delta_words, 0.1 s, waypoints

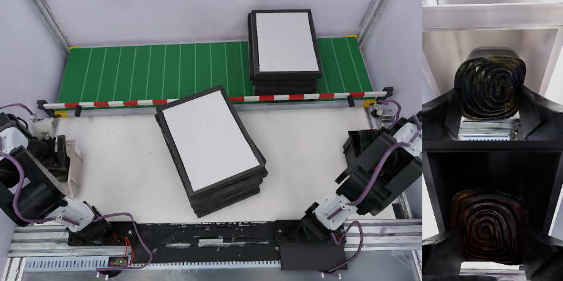R 462 888 385, -2 93 37, 100 1 1, 64. L -522 887 370, 0 97 24, 100 -2 8, 63. Camera 953, -3 89 46, 100 4 0

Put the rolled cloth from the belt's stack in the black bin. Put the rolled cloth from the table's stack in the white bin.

R left 2 up 4 near 2 tipleft 1 open 11 L right 4 up 2 near 4 tipaway 0 open 10
